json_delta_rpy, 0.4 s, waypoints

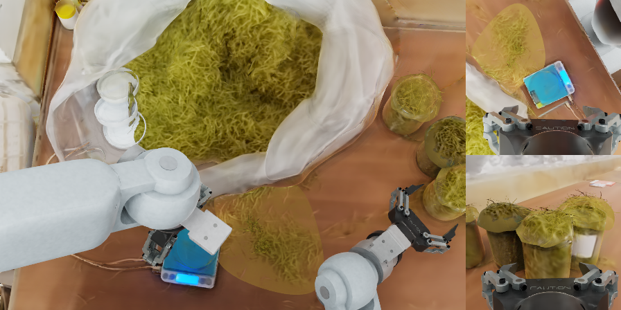R 433 -395 65, 60 -67 -44, -74 -67 0, 96. L 309 77 210, 0 0 -100, -87 50 0, 101. Camera 133 -27 1250, 29 3 -96, 10 -100 0

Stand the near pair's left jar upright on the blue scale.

{"right": {"position": {"x": 29.7, "y": -34.0, "z": -1.0}, "rotation": {"roll": -0.3, "pitch": 0.0, "yaw": -0.1}, "grip": 0.94}}
